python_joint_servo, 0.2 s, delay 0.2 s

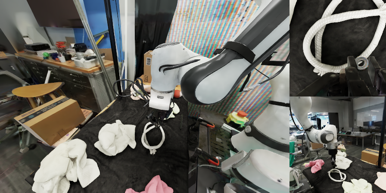R joints 22 3 0 -146 1 147 -128, 412 168 115, -6 -1 -100, -50 -87 4, 16. Camera 330 459 481, 41 -71 -57, -86 -52 3
arm.servo_j([0.389, 0.059, 0.002, -2.542, 0.011, 2.570, -2.240])
arm.gripper.move(0.016)

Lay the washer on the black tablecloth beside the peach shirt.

arm.servo_j([0.346, 0.224, -0.067, -2.345, 0.006, 2.543, -2.090])
arm.gripper.move(0.000)
